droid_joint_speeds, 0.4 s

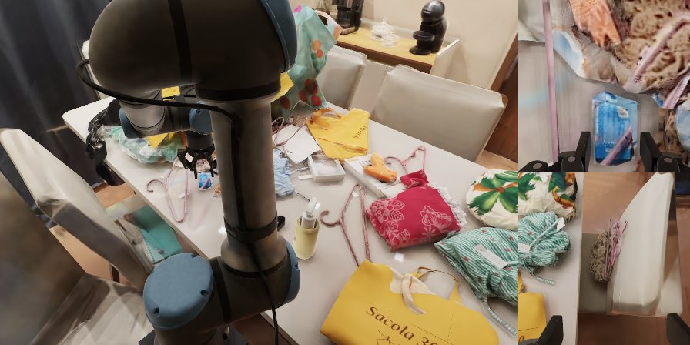R joints -73 -54 -111 -79 84 16, 369 -352 419, 47 2 -88, 1 -100 -2, 88. L joints -26 -103 -120 -49 91 11, 324 673 41, 0 -1 -100, 80 -60 0, 46. Camera -119 -4 707, 55 54 -64, 70 -71 1

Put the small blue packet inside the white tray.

[0.00, 0.00, 0.00, 0.00, 0.00, 0.00, 0.00, 0.00, 0.00, 0.00, 0.01, 0.01, -0.01, 0.37]
